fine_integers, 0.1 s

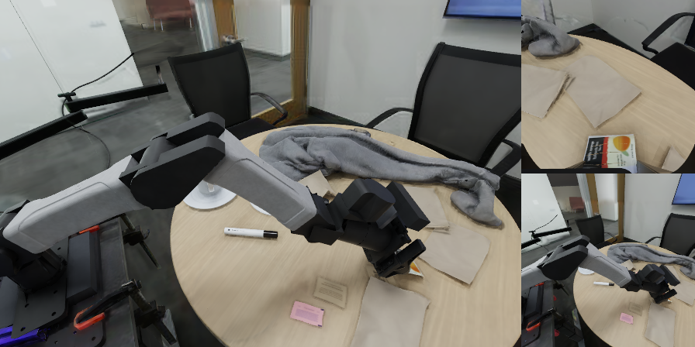R 608 -271 35, 76 -39 -51, -45 -89 0, 55. Camera 239 -413 535, 35 70 -62, 86 -50 -8
60788,-27059,3511,24767,-5927,14022,5536

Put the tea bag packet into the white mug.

60735,-25862,12299,24728,-5606,14169,5343
